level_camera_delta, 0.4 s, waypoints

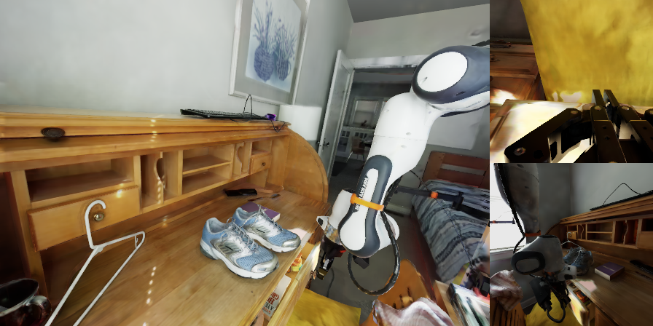R 330 541 588, -10 99 7, -55 1 -84, 8. Camera 592, 2 25 97, 100 -10 0

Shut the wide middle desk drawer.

R467498521504503507501
